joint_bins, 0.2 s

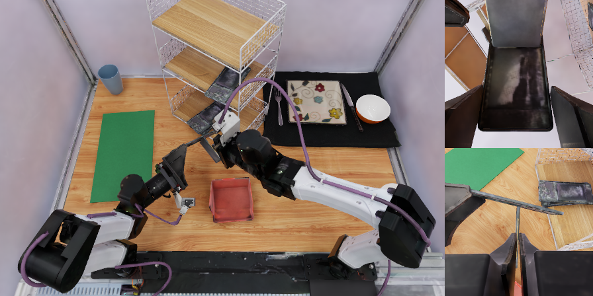R joints 55 82 57 6 10 2, 283 44 229, 68 66 -32, 71 -70 4, 4. L joints -21 70 4 65 27 116, 285 143 185, 67 -74 -2, 30 30 -90, 75. Camera -162 5 971, 51 2 -86, 1 -100 -2

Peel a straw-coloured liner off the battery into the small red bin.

129 131 126 133 129 128 7 128 128 128 128 128 128 101
